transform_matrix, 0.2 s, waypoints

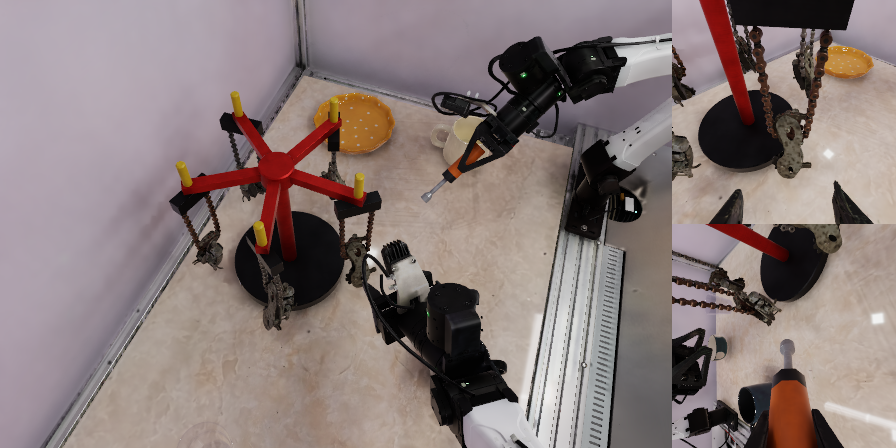R 266 -199 215, 45 65 -61, 1 -69 -73, 24. L 316 62 194, 72 -58 -38, -62 -78 1, 55. Camera 242 413 885, 23 -50 -83, -91 -41 0
right matrix: 0.894 0.013 0.447 0.266 -0.316 -0.689 0.653 -0.199 0.316 -0.725 -0.612 0.215; gripper: 0.024
left matrix: 0.305 -0.622 0.721 0.316 -0.229 -0.783 -0.578 0.062 0.924 0.011 -0.382 0.194; gripper: 0.055

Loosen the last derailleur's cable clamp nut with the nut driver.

right matrix: 0.891 0.016 0.453 0.265 -0.318 -0.689 0.651 -0.199 0.323 -0.724 -0.610 0.216; gripper: 0.000
left matrix: 0.252 -0.665 0.703 0.327 -0.219 -0.747 -0.628 0.053 0.943 0.004 -0.334 0.143; gripper: 0.054
